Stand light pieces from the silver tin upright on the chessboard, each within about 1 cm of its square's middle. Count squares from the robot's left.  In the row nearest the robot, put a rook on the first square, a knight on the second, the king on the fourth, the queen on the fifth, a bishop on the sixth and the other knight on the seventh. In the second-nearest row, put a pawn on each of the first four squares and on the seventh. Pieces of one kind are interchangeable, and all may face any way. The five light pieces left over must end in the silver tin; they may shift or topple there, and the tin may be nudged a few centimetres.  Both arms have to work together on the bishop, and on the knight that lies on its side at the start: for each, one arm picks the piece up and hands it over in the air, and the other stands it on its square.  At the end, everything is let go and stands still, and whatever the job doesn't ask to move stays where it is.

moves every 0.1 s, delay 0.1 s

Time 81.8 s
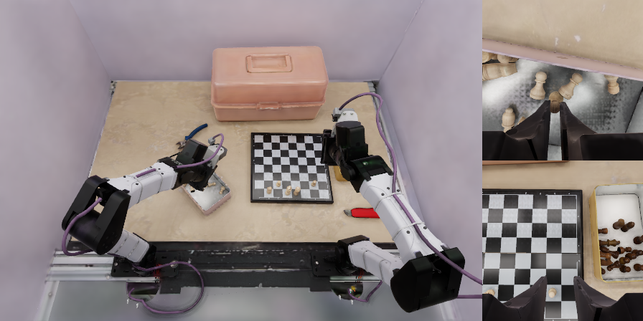C561 R569697368500565576600499501028 L470734357530586540579500439010

R556473477490500500500 L496480498
R579462467486499499500 L495469496
R589465458482496499500 L493456496
R584478450478491500500 L493446498
R557505456476487503500 L494446498
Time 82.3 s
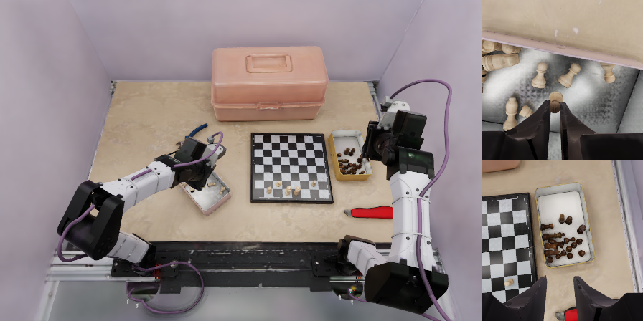C561 R604680360513570570599495486028 L469726356530586540579501439010

R534522464478485506500 L494453494500501499500
R505524477485484507500 L513464492499510500500
R494516487492487505500 L532470492498519500500
R491508494497491504500 L564476494499533500500
R493506497498494503500 L589483494499545500500
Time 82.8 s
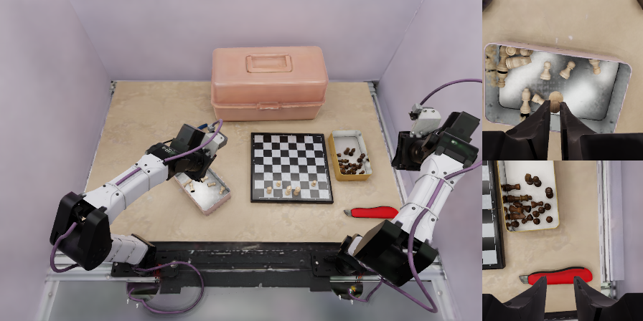C561 R614685352505581558600496497028 L476713357535585538571503429010

R494506497498497504500 L604488494499552500500
R494507496498498504500 L609488493499556499500
R494507496498498504500 L600489494499553498500
R495507496498498504500 L589492492499549497500
R495507496498498504500 L557504489498537499500
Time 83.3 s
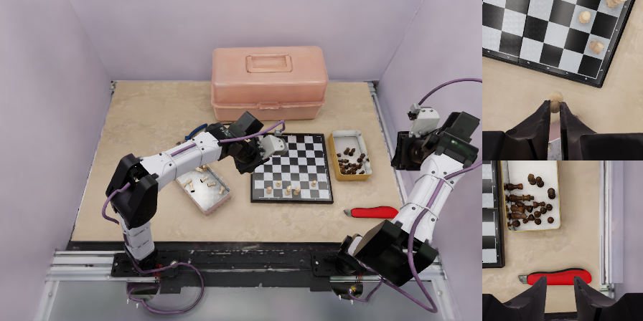C561 R614685352504581558600496499028 L518712360551586511515504401010

R495507496498499504500 L534514487497527500500
R495507496497499504500 L511519487496516500500
R496506497498499503500 L505516490497509499500
R498504498 L504516494498505497500
R499503499 L503521494498504497500
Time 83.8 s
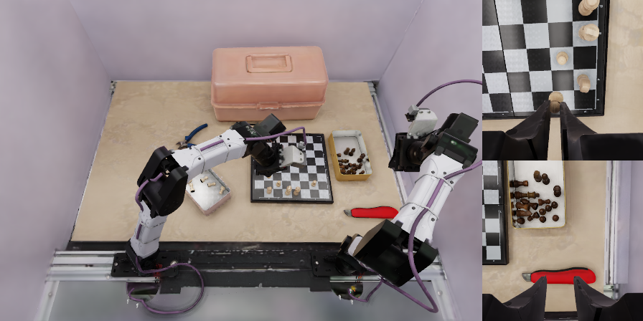C561 R612686351501582557600499501028 L526719358550587499494502400010

L503523495498503497500
L505522496498502497500
L506517497498502497500
L506514497498502497500
L505507497498502497500
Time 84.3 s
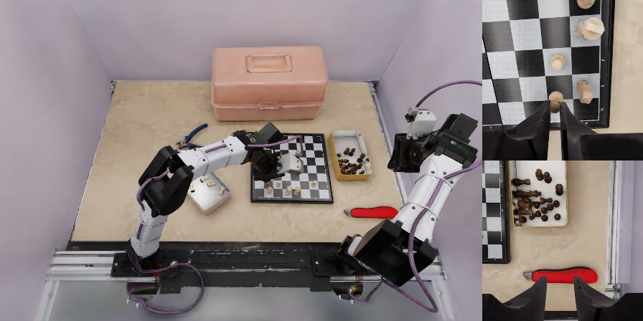C561 R612686351500582557600500501028 L526728357550587498493502400010

L504502496498502497500
L504500496497502498500
L503500495497502498500
L502500494497502498500
L502500494497502498500
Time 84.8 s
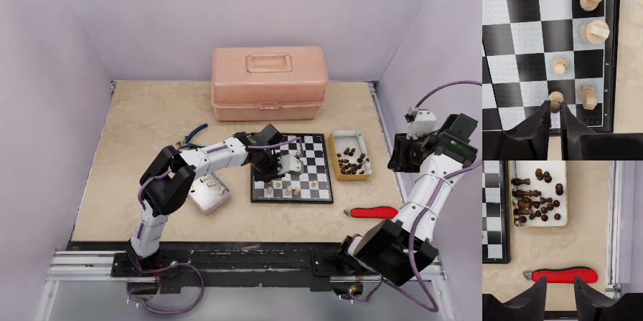C561 R612687351500582557600500501028 L527729357551586499492503400010

L502500495497501499500
L501500496
L500500497
hold
hold
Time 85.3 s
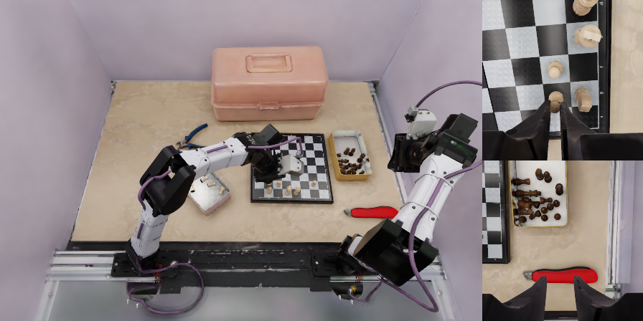C561 R612687351500582557600500501028 L527729356552585496491501400010

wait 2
L499502500
L499505500
L499506500
L499507500
L499506500
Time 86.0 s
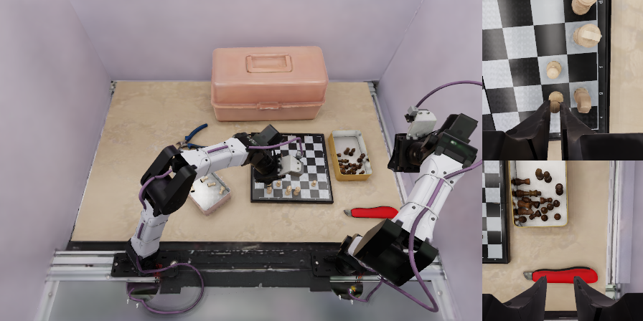C561 R612687351500582557600500501028 L527730356552585496491500400010

L500504500
L501503501
L502502502
L501501502501500499512
L501501502501500499512
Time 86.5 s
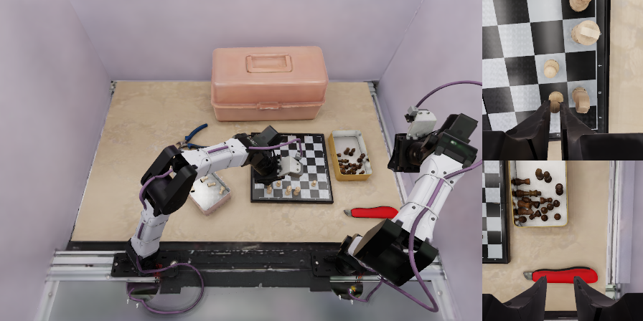C561 R612687351500582557600500501028 L527731356551586495491500400011

L501501502501500499510
hold
hold
hold
hold
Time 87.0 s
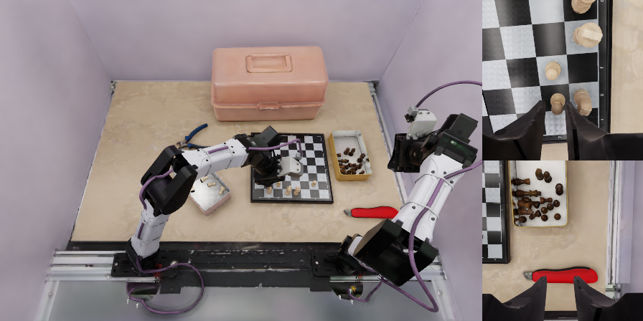C561 R612687351500582557600500501028 L527731356552585496491500400021

L500496500
L500491500
L500480500
L500469500
L501459500
L501451501
L496448500501498498511
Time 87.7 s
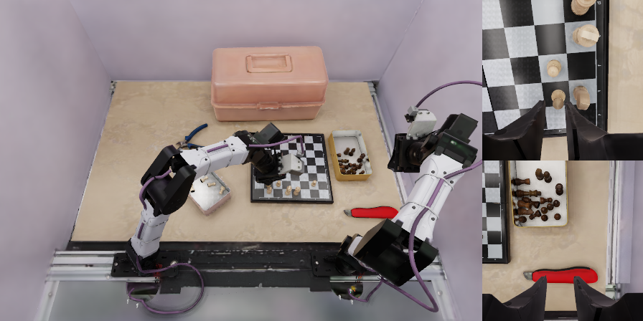C561 R612687351500582557600500501028 L528726356551586495491500400021

L491445499501496498511
L471433500501484493508
L453419503502473488500
L424428508505456481500
L405445514508443476500
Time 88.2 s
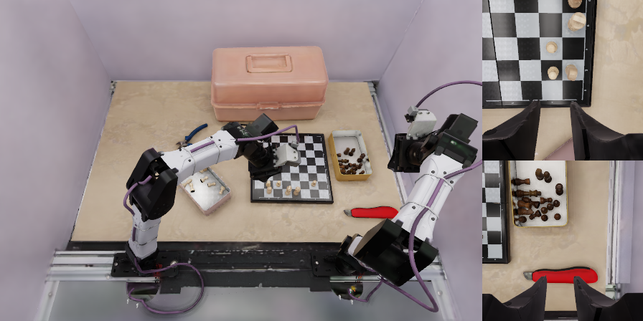C561 R612687351500582557600500501028 L516709354556583503509498400031

L396470519513434474485
L398482527517430473485
L412500536522434476488
L421512541524438479500
L445524542521452484500
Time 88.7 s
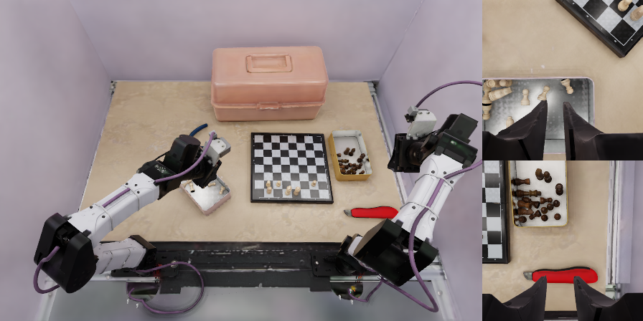C561 R612687351500582557600500501028 L475713354550565557575500434017

L463528540519464488500
L483509537517477491500
L494493533516485492500
L499477529515490493500
L498476523512492494500
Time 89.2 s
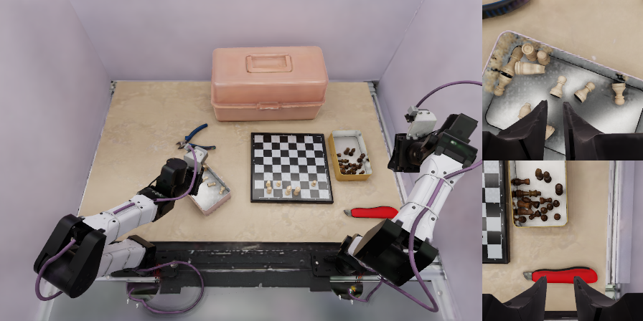C561 R612687351500582557600500501028 L467725360537556574589500455017

L495483516508493497500
L494488512506493498500
L494489510505494499500
L494490510505494499500
L495492508504495499500
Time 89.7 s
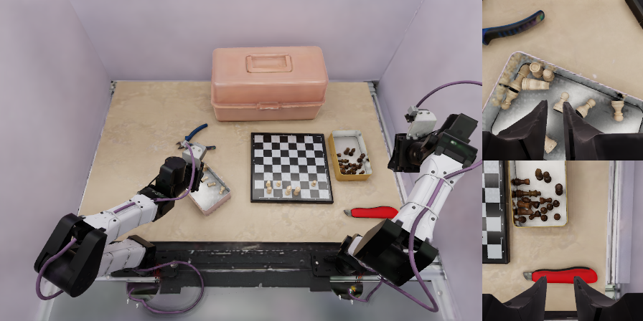C561 R612687351500582557600500501028 L467723363536552577591500457017

L496493506503496499500
L498495504502498499500
L499497502
L500498501
hold
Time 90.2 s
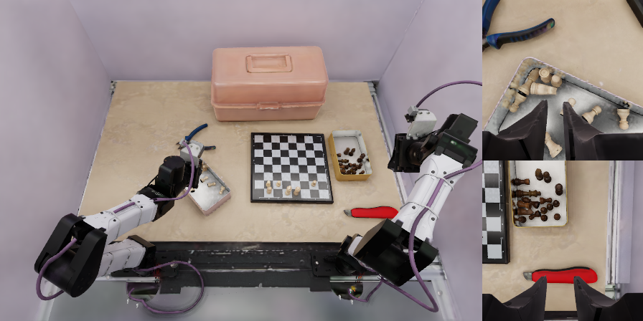C561 R612687351500582557600500501028 L465721365534550580592501461017

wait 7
L501502501
L501504503
L503510508
L504517512500499500500
L506524514
L506522514
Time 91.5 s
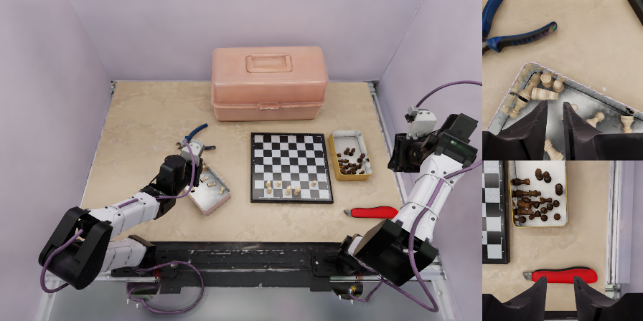C561 R612687351500582557600500501028 L466725367533550580592501462017

L505516513
L505511511
L504508509
L504509508
L504509507
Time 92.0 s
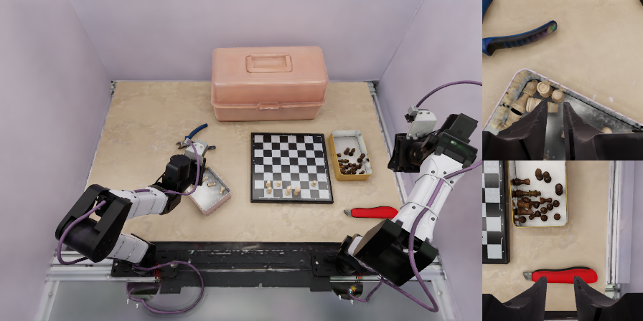C561 R612687351500582557600500501028 L467729371533549581593501462017

L503509506
L503508505
L503508506
L503506505
L502505504
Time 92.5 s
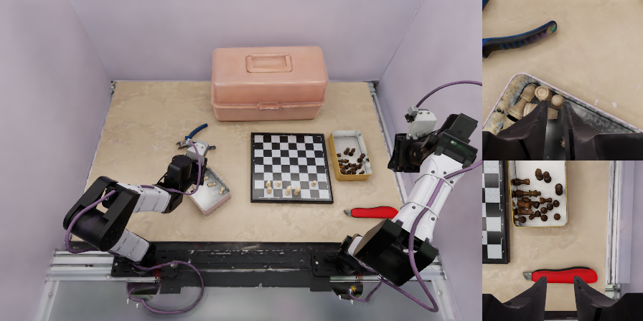C561 R612687351500582557600500501028 L468732373532549581593500463016

L502503503
L502503502
L502503502
L502504501
L502503501
